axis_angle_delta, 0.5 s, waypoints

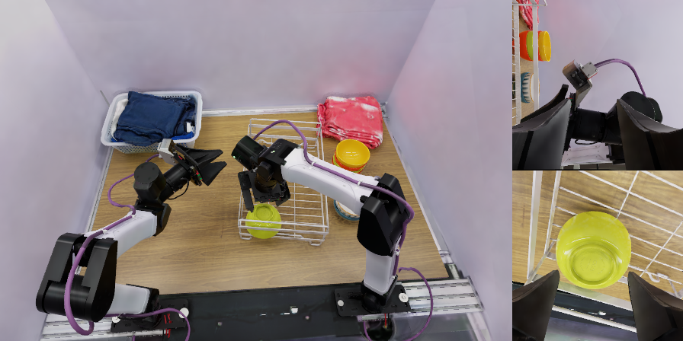R 259 -22 137, 23 9 -97, 21 -98 -4, 74. L 339 98 264, 66 -75 6, 1 10 100, 50. Camera -134 25 896, 56 -3 -83, -6 -100 0

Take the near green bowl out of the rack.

right position: -0.6 0.2 -2.6; rotation: 0.13 0.14 0.98 0.1; gripper: 7.4
left rotation: 0.40 0.91 -0.09 0.1; gripper: 5.0
